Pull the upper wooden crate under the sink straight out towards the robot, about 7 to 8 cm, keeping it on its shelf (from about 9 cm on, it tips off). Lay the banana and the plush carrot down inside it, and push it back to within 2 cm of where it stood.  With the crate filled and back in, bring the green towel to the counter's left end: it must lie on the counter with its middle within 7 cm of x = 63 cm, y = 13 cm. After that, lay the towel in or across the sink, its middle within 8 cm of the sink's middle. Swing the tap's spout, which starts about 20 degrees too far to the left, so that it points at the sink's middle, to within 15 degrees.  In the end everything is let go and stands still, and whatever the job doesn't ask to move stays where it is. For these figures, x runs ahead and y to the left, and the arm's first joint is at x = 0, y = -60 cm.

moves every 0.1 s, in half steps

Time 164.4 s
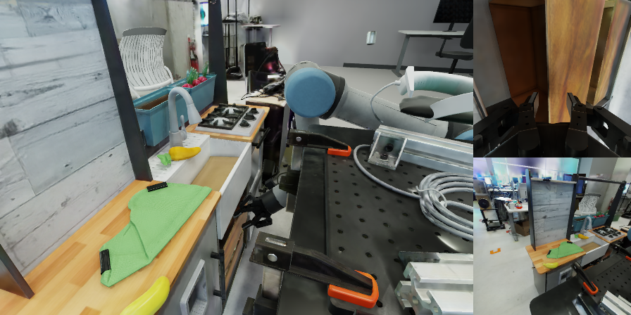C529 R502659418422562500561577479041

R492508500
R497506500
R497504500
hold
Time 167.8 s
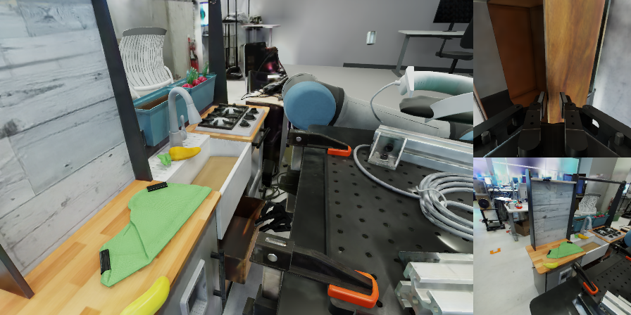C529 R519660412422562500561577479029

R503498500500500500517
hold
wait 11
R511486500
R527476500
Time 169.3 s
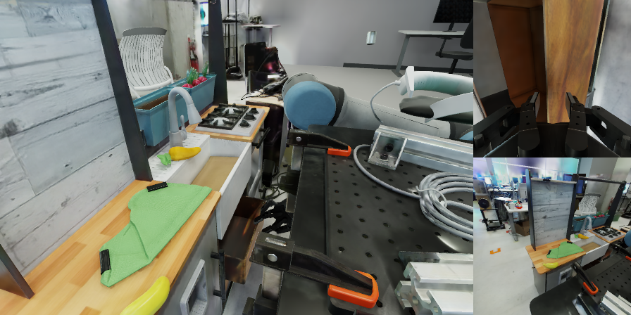C529 R520659412422562500561576479038

R541456503497500500500
R554438506494500500500
R554400515484502499500
R550366522474506498500
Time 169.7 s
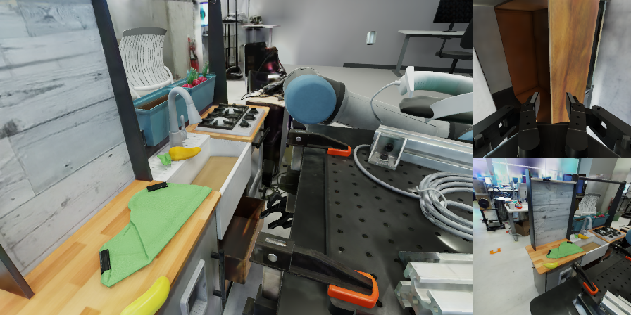C529 R525654412422562499561576478038

R529332527462510497500
R508308532452514496500
R484298535443516494500
R465292535437518491500
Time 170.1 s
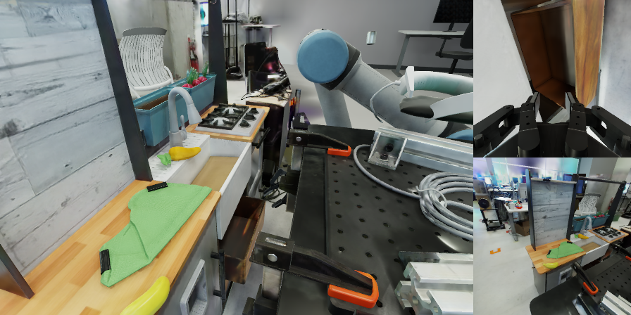C529 R527634416422563492561570463038

R443296538432520491500
R428298540429522492500
R406312546427522490500
R385324551425524490500
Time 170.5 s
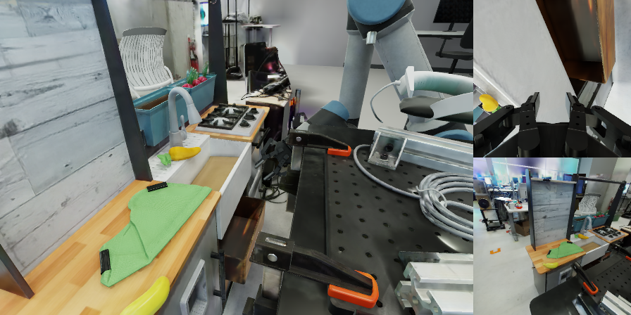C529 R518607421424561479558552437038

R359346558423524489506
R341366563423524489506
R329388565425522490506
R321406567426522489506
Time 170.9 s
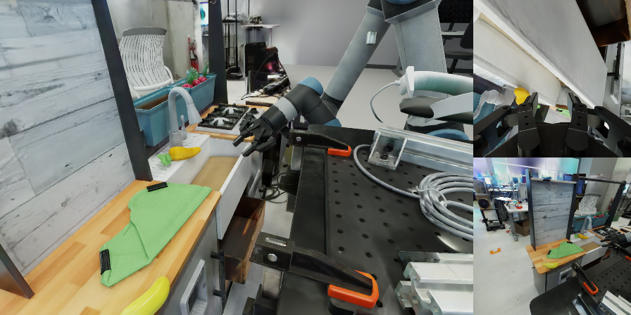C529 R499590428424556468553526419043

R338426560435518491500
R356444555443516491500
R400466541460510493500
R436482528474506495500
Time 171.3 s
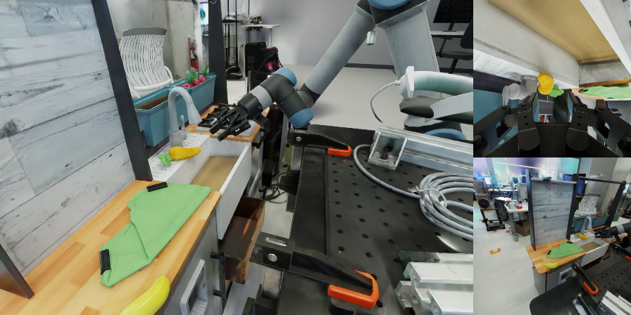C529 R482582434423550460548504412044

R465494517486504498500
R483500509493502499500
R492504506
R496506504
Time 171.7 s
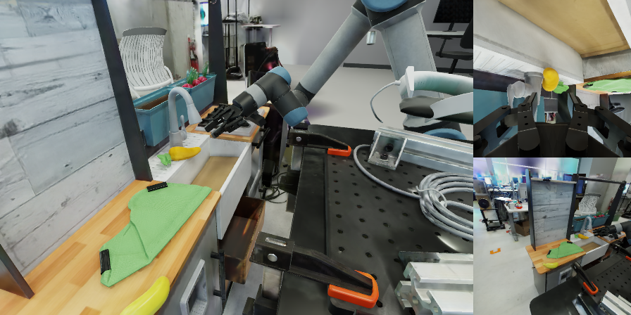C529 R479581435423549459547500412044

R497506503
R499504501
hold
hold
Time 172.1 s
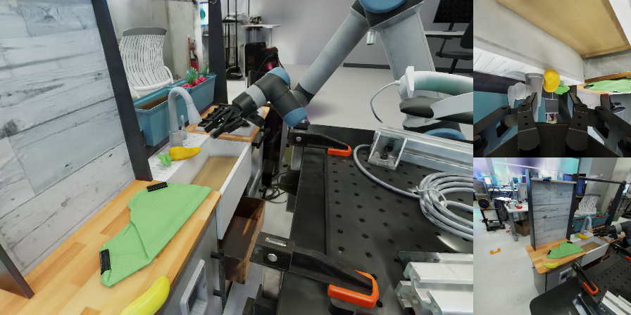C529 R478582436423549459547500412044

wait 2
R484516491503504497500
R465532482504506493500
R449546472507510490500
R438556464505510488500
R436556463505508491500
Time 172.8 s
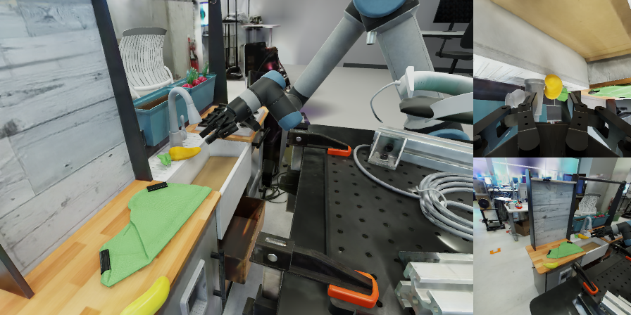C529 R473587434423552463544500410044

R438552464504506493500
R442546468501504496500
R446540470
R461530478
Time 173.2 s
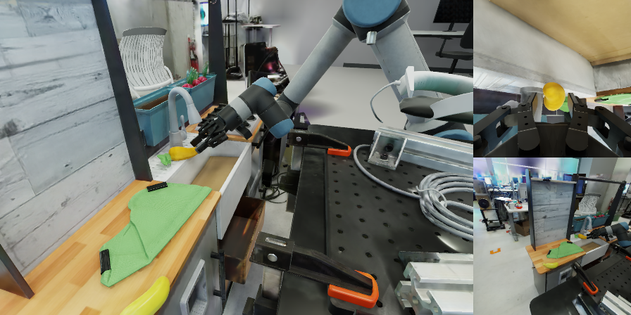C529 R467592430424554465542500409044

R474520484
R485512489
R494506492
R495502493
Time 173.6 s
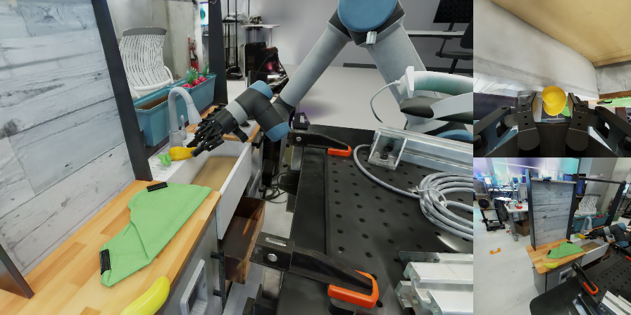C529 R464594429424554465541500409044

R500500494
R500500497
hold
hold
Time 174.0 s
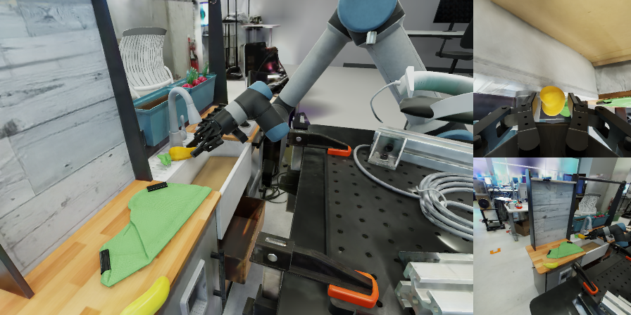C529 R464594428424554465541500409044

hold
hold
R500500500501500499460
R500500500501500499460
R500500500500500500460
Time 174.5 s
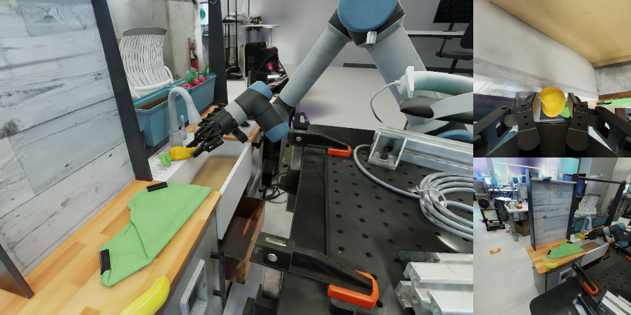C529 R464595428424555465541499409037

hold
R500496500501500501469
R500496500501500501481
R500496500501500501480
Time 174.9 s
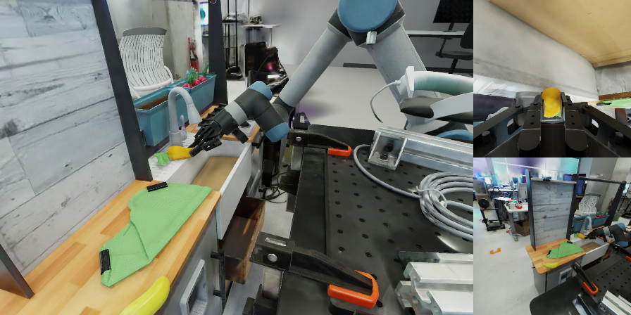C529 R464595428424555465541500409020

R500496500500500500480
hold
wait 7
R514494499
R528488499
